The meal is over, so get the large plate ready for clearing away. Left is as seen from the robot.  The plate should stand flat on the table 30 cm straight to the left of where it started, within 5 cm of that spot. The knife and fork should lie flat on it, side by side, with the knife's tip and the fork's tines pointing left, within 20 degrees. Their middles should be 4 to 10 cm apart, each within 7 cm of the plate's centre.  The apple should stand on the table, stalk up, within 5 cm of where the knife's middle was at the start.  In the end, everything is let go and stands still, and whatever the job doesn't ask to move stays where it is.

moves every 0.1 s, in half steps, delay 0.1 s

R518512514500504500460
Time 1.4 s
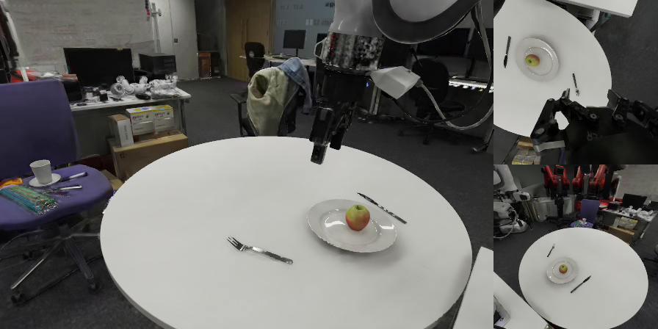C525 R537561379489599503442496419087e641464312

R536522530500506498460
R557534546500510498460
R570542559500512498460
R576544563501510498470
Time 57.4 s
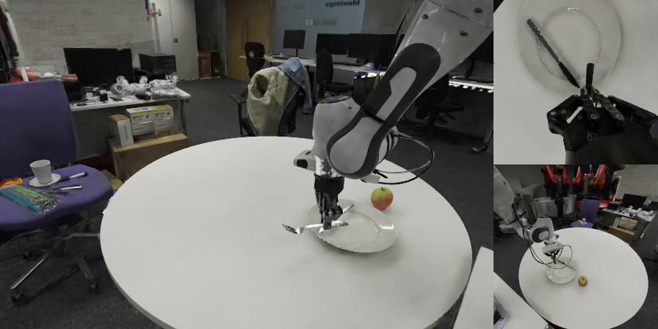C525 R555626413506600501517500401013e604476355

R576494532502462501490
R560494526502470501490
R563494530502468501490
R568494532502466501490
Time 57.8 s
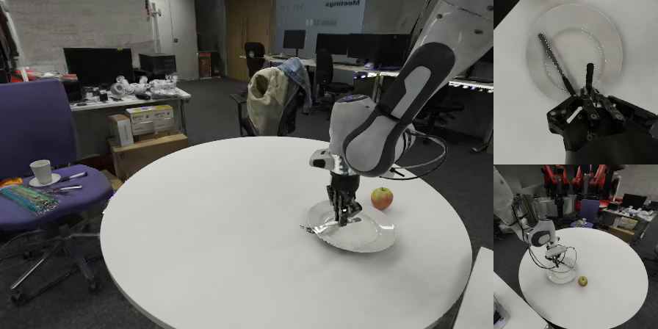C525 R565626416507600502531500405013e608474355

R579494536502462501490
R562494532505470503490
R564500533505470503490
R564504531504468501490
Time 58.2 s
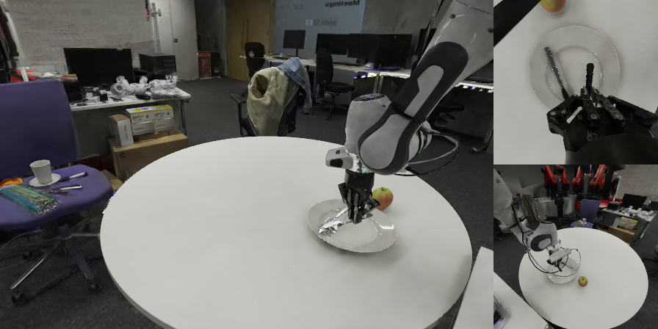C525 R576626420507600503544499410013e612473356

R566508533502466501490
R560508532502470501490
R542518529502478501490
R524526523504484501490
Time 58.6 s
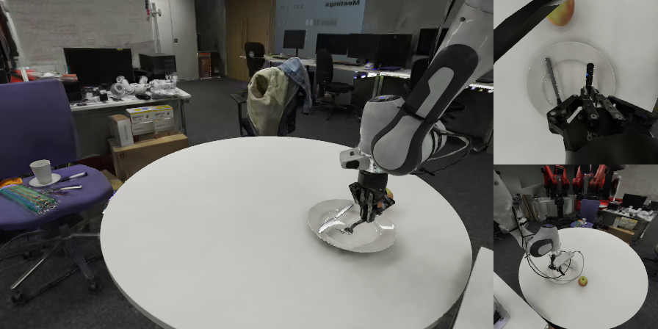C525 R586627422507600503555499417013e615473357

R509532520503488503490
R502536518503490503490
R503534520503492503490
R505532521502494501490
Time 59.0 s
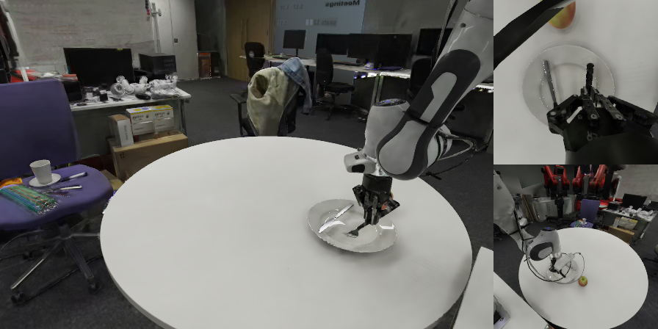C525 R588630423507600504559500419013e615474359

R506530523502494501490
R504530526502494501490
R502528526502494501490
R501522527502494501490
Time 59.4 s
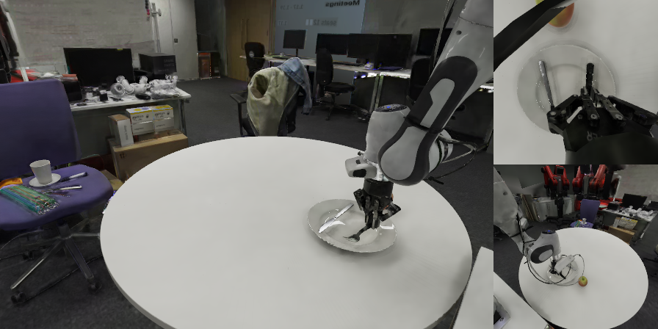C525 R590633422507600504559499419013e615476361

R499518527502494501490
R497514530504494501490
R497510530504494501490
R497510530504496501490
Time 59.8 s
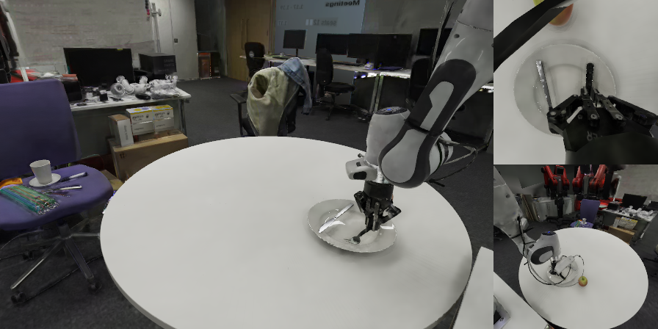C525 R590634422507600504559499420013e614476362

R497510528
R496510524
R496510516
R496506507
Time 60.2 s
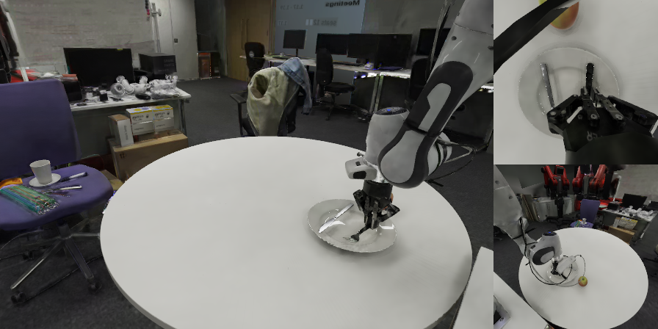C525 R590635425506600506561501420013e614477364

R497502503
hold
R500496498
R501496498
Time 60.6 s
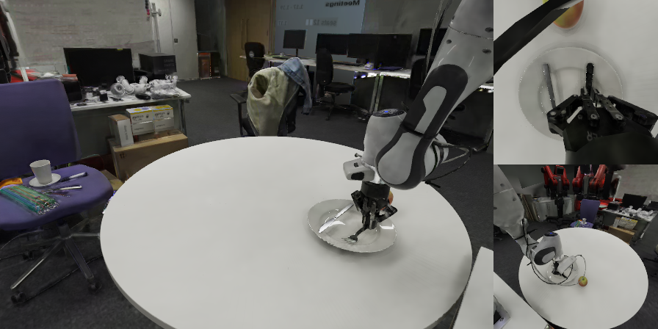C525 R589636426506600506561501421013e613478365

R501496498
R501496496
R501496496
R501496496
R501496496
R501496496
R501496496
R501496496
R501496496
R501496496
R501498496
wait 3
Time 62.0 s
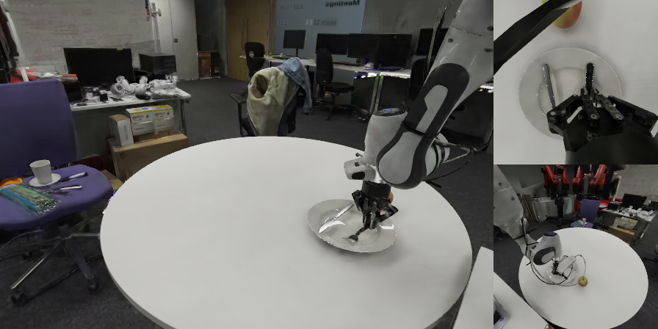C525 R590635425506600506561501420013e613478364

hold
hold
R499500502500498500540
R498500500500500500540
R499500502500500500540
